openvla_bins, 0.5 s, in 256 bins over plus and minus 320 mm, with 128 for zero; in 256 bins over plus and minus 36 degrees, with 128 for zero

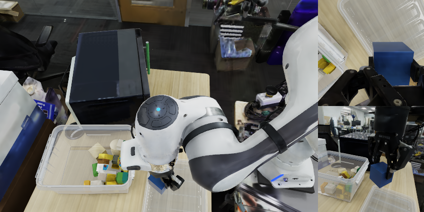R 4 214 624, 1 60 80, 78 50 -39, 53. Camera 849, 0 -60 -80

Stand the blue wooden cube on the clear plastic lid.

136 153 158 128 129 130 35
